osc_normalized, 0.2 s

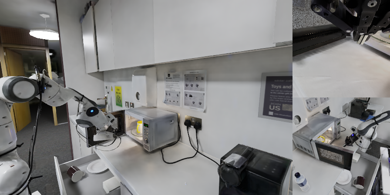R 596 49 114, 63 26 -73, 50 -85 13, 0. Camera -89 -780 556, 80 58 -15, 59 -81 -2

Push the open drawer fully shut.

[-0.141, 0.108, -0.048, -0.062, 0.059, 0.118, 0.99]
